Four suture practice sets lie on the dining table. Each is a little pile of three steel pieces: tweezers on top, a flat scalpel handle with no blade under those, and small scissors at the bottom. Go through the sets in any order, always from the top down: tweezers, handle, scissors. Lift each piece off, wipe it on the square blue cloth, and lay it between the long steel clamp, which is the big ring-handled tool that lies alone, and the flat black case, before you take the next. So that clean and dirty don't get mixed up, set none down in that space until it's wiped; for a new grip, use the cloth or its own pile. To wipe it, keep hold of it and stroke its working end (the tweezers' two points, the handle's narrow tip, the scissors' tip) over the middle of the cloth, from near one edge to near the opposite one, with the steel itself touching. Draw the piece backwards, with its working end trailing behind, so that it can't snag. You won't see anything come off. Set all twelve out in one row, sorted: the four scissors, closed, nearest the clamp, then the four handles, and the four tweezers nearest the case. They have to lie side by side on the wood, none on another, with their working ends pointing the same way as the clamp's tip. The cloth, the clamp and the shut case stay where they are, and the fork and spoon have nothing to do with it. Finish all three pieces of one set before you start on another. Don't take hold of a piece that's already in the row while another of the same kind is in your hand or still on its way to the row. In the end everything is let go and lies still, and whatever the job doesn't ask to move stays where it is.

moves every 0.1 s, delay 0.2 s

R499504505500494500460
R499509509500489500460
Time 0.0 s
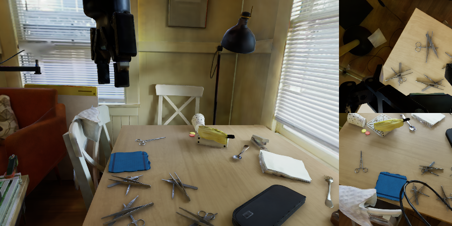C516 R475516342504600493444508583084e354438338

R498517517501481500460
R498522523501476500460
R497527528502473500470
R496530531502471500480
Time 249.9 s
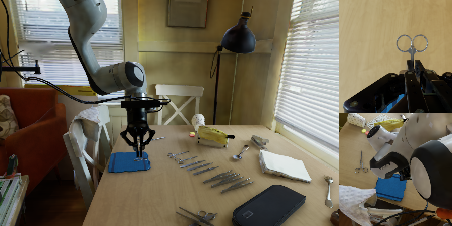C516 R475588423510586450402499478004e416450387

R519508539507528501495
R519508540507528500495
R520507540507528499495
R521506540506529499495
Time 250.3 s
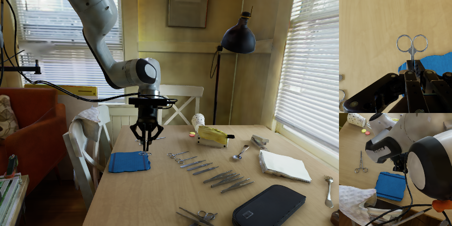C516 R480588434498590457400499502004e420454389

R521506540506529499495
R521506540506529498495
R522506539506529498495
R522506539506529497495
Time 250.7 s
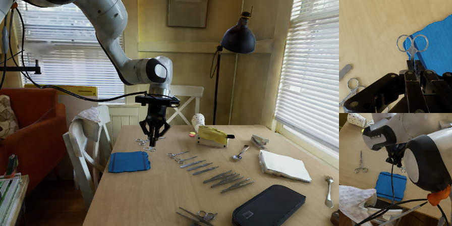C516 R485588445490593466404499527004e425460393

R522505538506529497495
R522505538505529497495
R523508538505529496495
R524512538504529495495
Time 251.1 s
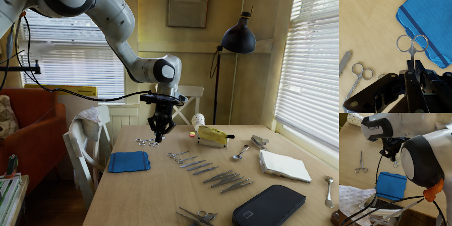C516 R490588457485596477413499550004e429466396

R523520537504529495495
R523526535504529494495
R519524527503522495495
R516527521502519495495
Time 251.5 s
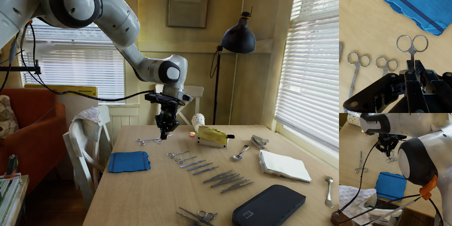C516 R495590468484598486429499571004e432472399

R514526517502517495495
R513524515502516495495
R511522510502512496495
R509520506501508498495
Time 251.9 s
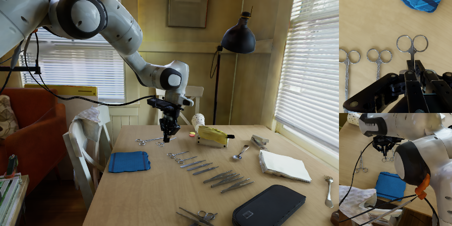C516 R498596474486598490441499581004e433478402

R508518504501506498495
R508516503500505498495
R507513502500505498495
R507513502500504498495
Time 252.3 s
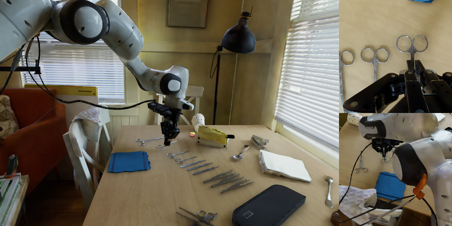C516 R499601475486599492445499584004e434481403

R507513502500504498495
R507512502501504498495
R507511501501504498495
R506510501500504499495
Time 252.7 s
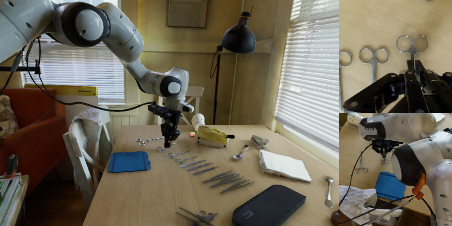C516 R499603475487599492446500584004e434482404

R506508501500504499495
R506507501500504499495
R505506501500504499495
R505506500500504499495
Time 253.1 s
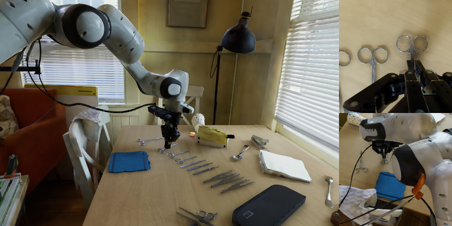C516 R499604476487599492446499584004e435483404

R505505500500504499495
R504505500500503499495
R503504501
R502505501
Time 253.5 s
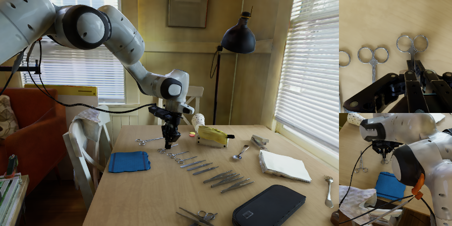C516 R500605475487599492447500585004e435484404

R501505500
R500504500
R500504500
R500500500500500500520
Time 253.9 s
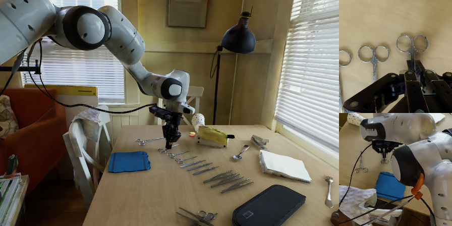C516 R501605476487599492449500586004e435484404

R500497500500500500520
R500494500500500500519
R500488500500500500509
R500473500
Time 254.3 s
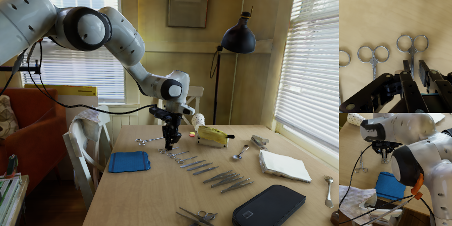C516 R501606476487599492449500586019e435485404

R499461500
R499450491500494500506
R497442481500488500506
R497441465499480501506
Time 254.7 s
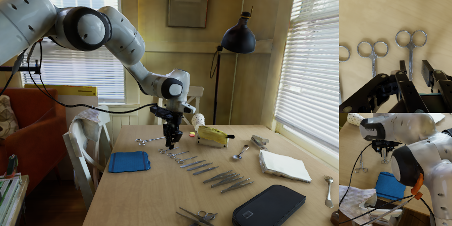C516 R502603477489599494449500586024e435484404

R496444450498475501500
R496455438498472501500
R495465432498471501500
R492475443498476501500
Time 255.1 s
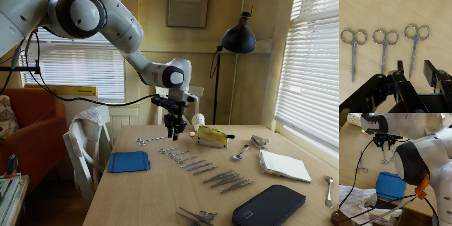C516 R505591473492599494437499577031e433476400

R491482446499476500500
R491486448500474499500
R490487458500478499500
R491486454500477499500
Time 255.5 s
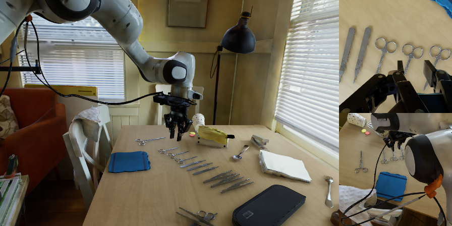C516 R508587459493599492422499562031e432468394

R493485451501474499500
R492484458501478499500
R492484454501476500500
R492484451501474499500
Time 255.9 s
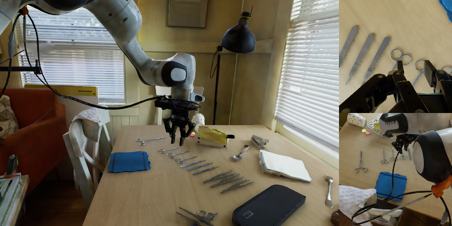C516 R510588448495600492411500546031e432463389

R491484459500478499500
R492485456500477499500
R492485453501474499500
R491485461501478500500
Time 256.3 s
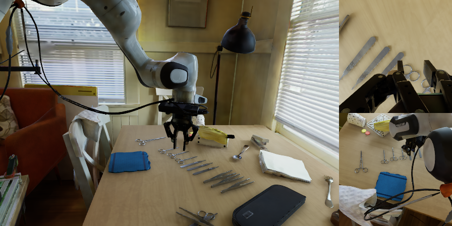C516 R512588437497600492404499529031e431459383

R492485456501476500500
R493485454501474499500
R491485462500477499500
R491485458500476499500
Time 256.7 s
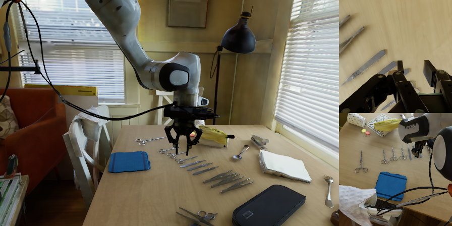C516 R514588426498600493401499510031e431456378

R492485456501474499500
R491485464501478499500
R492486458501476499500
R492486456500474500500
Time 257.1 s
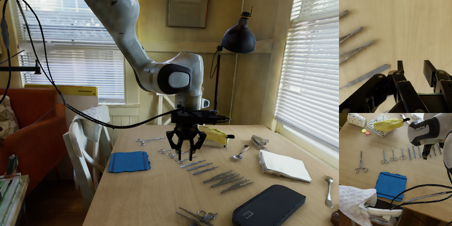C516 R516587415499600495400499491031e430454373

R491486464500478500500
R492486461500476500500
R493486458501474499500
R491486466501478499500
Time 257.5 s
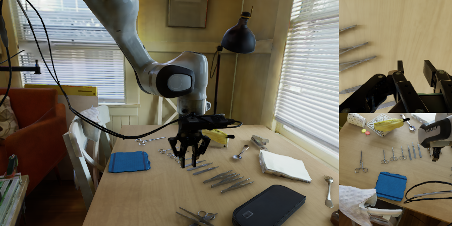C516 R518587404500600496404499473031e430452367

R492486461501477499500
R492486459501474500500
R490486468500478500500
R491486464501477500500
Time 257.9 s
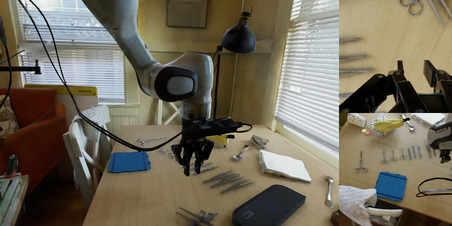C516 R520587393501600497411499455031e430451363

R491486465501476500500
R491487470501478500500
R491487472501479500500
R490487477501480500500
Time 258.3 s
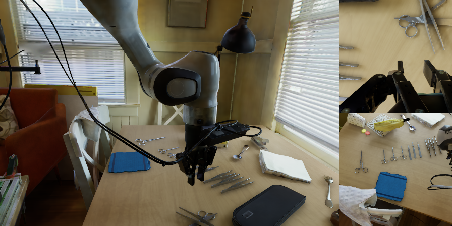C516 R521587382501600498421499439031e430451358

R489487481501482500500
R489487484501484501500
R488487488501486500500
R488487490501487501500
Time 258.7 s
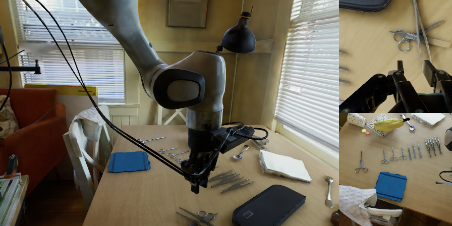C516 R523587375500600498431499427031e430450354

R488487492501487501500
R488487492501488501500
R488487492501488501500
R488487492501488501500
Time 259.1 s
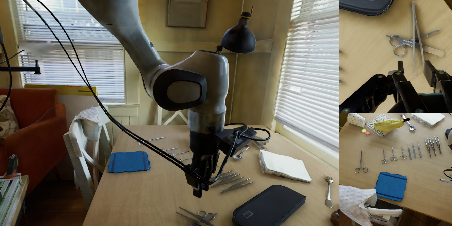C516 R523587371500600499438499421031e430450353

R488487495501490501500
R487488498501493501500
R487488500501494501500
R487488501501495501500
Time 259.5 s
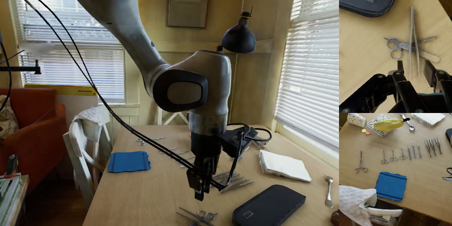C516 R524587368500600499444500417031e430450351

R487488502501495501500
R487488501500496501500
R487488500500497501500
R488490499
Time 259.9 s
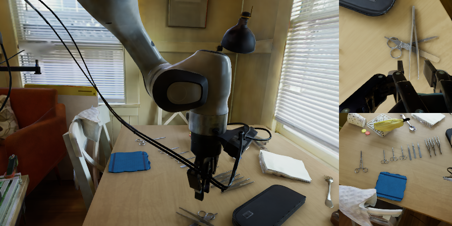C516 R524587369500600500445500416031e430450351

R491493498
R495497499
hold
R501502500
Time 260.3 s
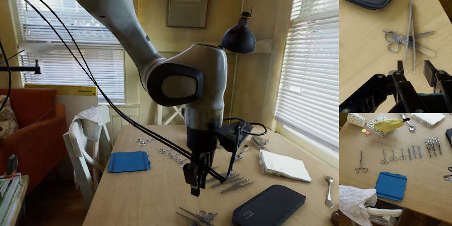C516 R521584369500600500447500415031e427448351

R502503501
R503503501
R503502501
R503502501
R503502501
R503502501
R503502501
R503502501
R503502500
R503502500
R503501500
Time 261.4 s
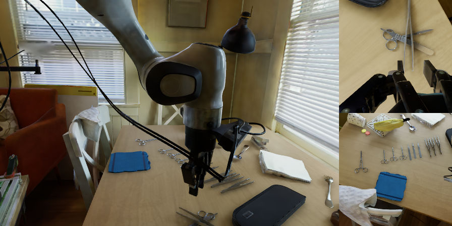C516 R520583369499600500447500415031e427448351

hold
hold
hold
hold
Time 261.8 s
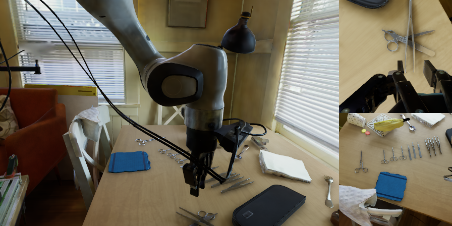C516 R521584369499600500447500415031e428448351

hold
R508509493
R518518486500499500500
R522522482
R528529478
R532532476499497499500
R531530478499496499500
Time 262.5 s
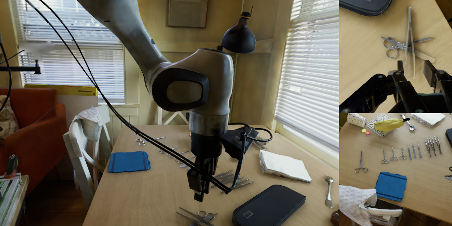C516 R524587366499600500447500415031e431451350

R525531484499496499500
R517530491499497498500
R511528495499497498500
R508522497499497497500
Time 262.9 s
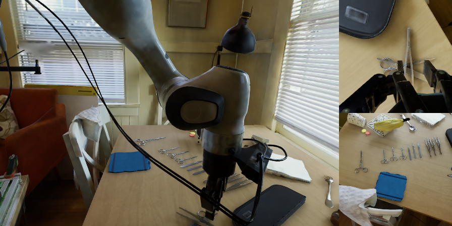C516 R530595361498600501447499415031e438458348

R507518497498497497500
R507514497498497497500
R507512497498498497500
R507511497498498497500
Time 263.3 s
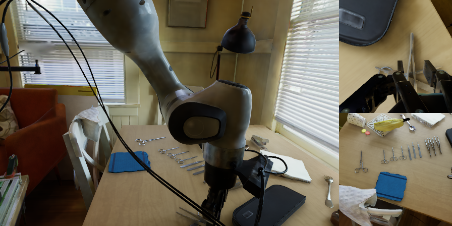C516 R531602361497600501448500415031e442462347

R506511497498498497500
R506510497498498497500
R506509497498498497500
R506507498498498497500
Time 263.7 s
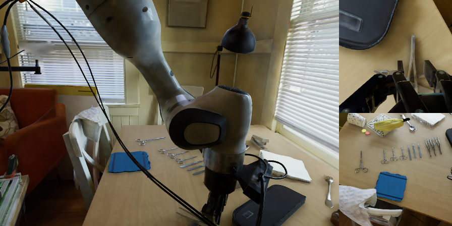C516 R531605361497600501448500415031e443463347

R506506498498498497500
R506505498498498497500
R506505498498498497500
R506504497498498497500
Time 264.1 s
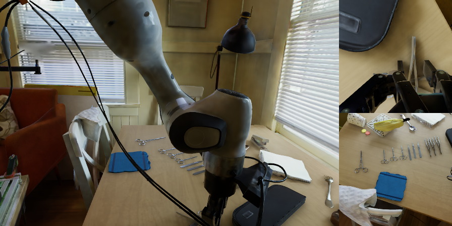C516 R531606361497600502448500415031e444465347

R506503497498498497500
R505503497498498497500
R505503498498498497500
R505503498498498497500
R504503498498498497500
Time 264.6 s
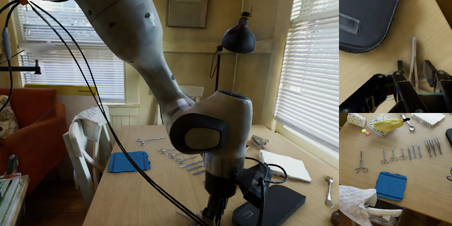C516 R531607360497600502448500415031e444465347

R502503499
R500503500
R498503500
R497503500
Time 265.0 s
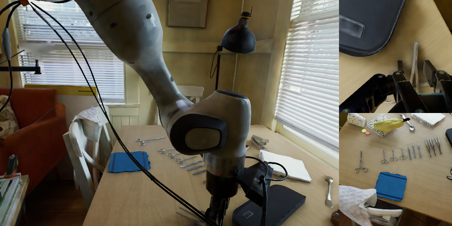C516 R533607360500600500450500413031e444465347

R497503500
R497503500500501500469
R497503500500501500469
R496503500500501500472
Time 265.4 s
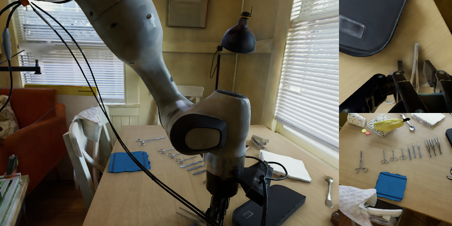C516 R533607360500600500450500413029e445465347

R495501501500501501482
R494501501500501501491
R494501501500501501492
R494501501500501501492
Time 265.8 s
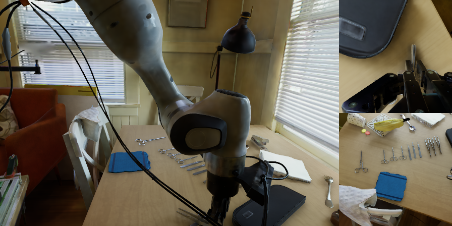C516 R534607360501600499450500413007e444465347

R494501501
R494501501
R494501501
R494501501
R494493501
R494485501
R494473501
R494461501
R487449509499504500492
R478441518499506499492
R466448529498508498492
R457457537497509497492
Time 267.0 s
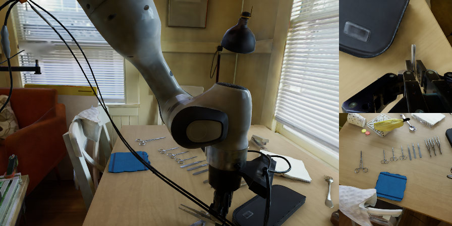C516 R535601360503600499449500414007e442462348

R455468536496509497492
R456477534496509496492
R458483531496509495492
R460486530496509494492
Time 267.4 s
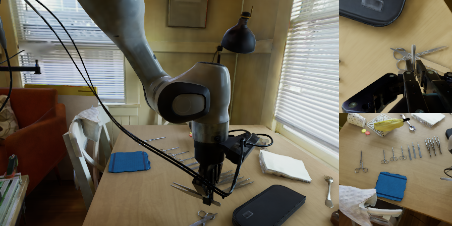C516 R527592371505600496443500418007e434454354

R469486520496507495492
R469486522496507495492
R469485523496508495492
R467485528496508494492
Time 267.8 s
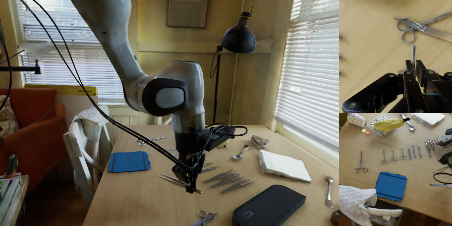C516 R517592381509599492437499423007e429450360

R472485522497507495492
R471484524497507495492
R471484524497507495492
R469485527496508495492
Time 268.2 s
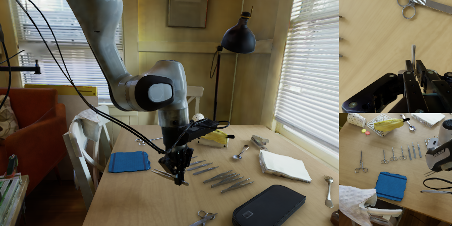C516 R509592390512598487432499427007e425447365

R474485521497507496492
R472485522496507496492
R471485521495508496492
R468485524493509495492
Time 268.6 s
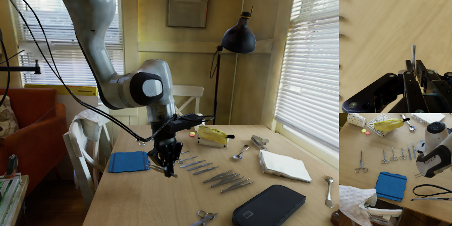C516 R502592400515598484428500431007e421446369

R474485518494507496492
R473484519494507496492
R474484519494508496492
R471484522493509496492
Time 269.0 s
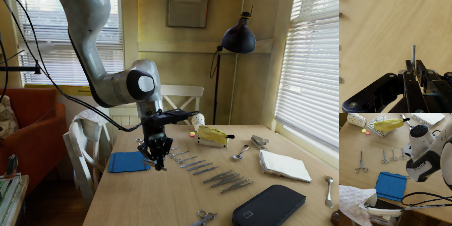C516 R493592409517596480423500436007e418445374

R476484517494507497492
R476483521494507496492
R477482524493508496492
R475482528493509495492
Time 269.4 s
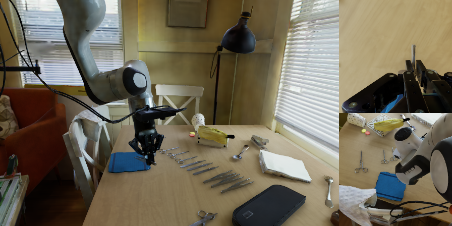C516 R485592417518595475419500441007e415445378

R480483523494507496492
R479484525493507496492
R479485525493508496492
R478485527493509497492
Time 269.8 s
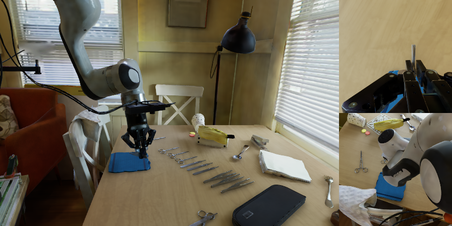C516 R477591425520593469416500446007e412445381

R484488521494507498492
R485490519494508499492
R487492516494508499492
R487492515495509500492
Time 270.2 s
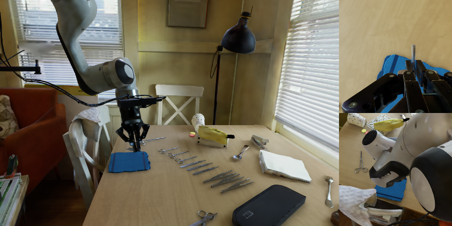C516 R471588432522591464413501450007e410446385

R489493512496507500492
R492497507497505501492
R495501503497504501492
R497503500498504502492
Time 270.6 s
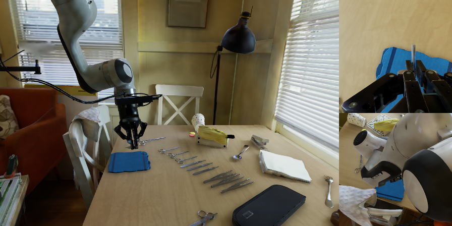C516 R468588436522589460411502454007e410447388

R498503500498503502492
R498501501498503501492
R499501501499503501492
R499502501
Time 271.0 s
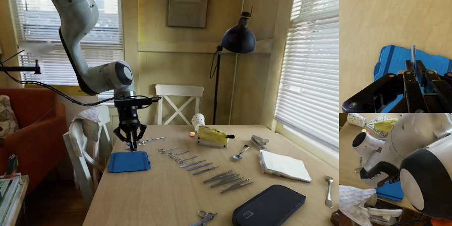C516 R468591437521589459411501455007e411449390

hold
R500498502
R501496503
R502495503
